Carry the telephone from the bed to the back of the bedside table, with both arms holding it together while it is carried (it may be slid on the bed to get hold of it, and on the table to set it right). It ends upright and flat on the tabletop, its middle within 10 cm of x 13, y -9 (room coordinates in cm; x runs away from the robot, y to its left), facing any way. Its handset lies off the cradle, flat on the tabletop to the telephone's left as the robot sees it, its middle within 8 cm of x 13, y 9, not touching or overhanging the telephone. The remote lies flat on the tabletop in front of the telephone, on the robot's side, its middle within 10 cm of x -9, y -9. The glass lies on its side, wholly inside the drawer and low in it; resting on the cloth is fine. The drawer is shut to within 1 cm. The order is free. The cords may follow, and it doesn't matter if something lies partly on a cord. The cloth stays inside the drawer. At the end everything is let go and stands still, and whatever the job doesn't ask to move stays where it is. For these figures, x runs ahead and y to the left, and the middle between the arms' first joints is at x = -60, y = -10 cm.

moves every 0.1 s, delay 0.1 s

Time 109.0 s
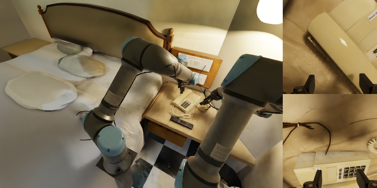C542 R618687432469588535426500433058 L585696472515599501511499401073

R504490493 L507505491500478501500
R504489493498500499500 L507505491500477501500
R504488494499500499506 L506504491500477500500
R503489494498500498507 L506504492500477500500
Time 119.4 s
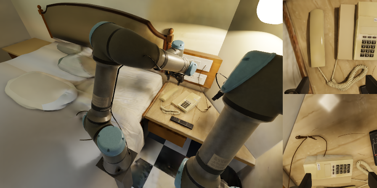C542 R626660417479595523426500433087 L562662457510599510572500431088

hold
hold
hold
hold
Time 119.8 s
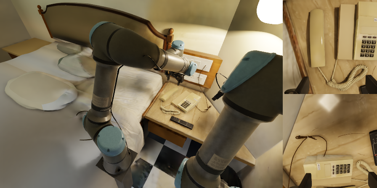C542 R626660417479595523426500433087 L562663457510599510572500431088

done
